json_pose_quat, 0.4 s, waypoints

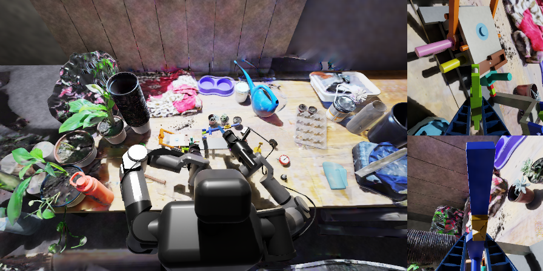R 528 -85 177, 86 47 -19, 1 -39 -92, 20. L 440 74 99, 70 19 -69, 71 -30 64, 12. Camera -89 27 1154, 51 -2 -86, -3 -100 1
{"right": {"position": [0.528, -0.085, 0.177], "rotation": [0.480, -0.724, 0.271, -0.416], "gripper": 0.020}, "left": {"position": [0.440, 0.074, 0.099], "rotation": [0.159, 0.718, 0.572, 0.364], "gripper": 0.012}}

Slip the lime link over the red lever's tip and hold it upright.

{"right": {"gripper": 0.000}, "left": {"position": [0.462, 0.038, 0.096], "rotation": [0.131, 0.787, 0.380, 0.468], "gripper": 0.000}}
